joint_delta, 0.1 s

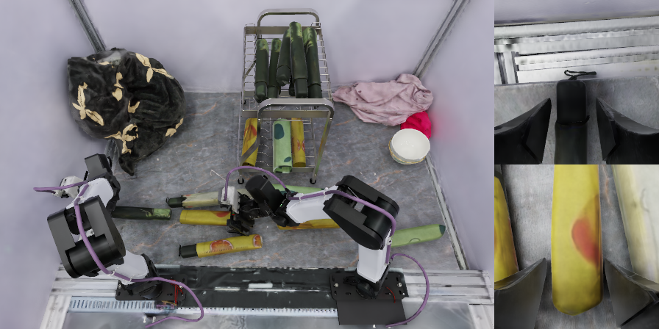R joints 53 108 47 22 -27 -19, 202 85 20, 3 84 -55, 100 -6 -3, 65. L joints 26 86 43 -25 -32 -54, 236 493 36, 6 61 -79, 100 -7 2, 49. Camera -158 12 962, 51 2 -86, 0 -100 -2

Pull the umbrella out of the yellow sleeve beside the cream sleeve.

R501503500504511501501 L503514483514498504501
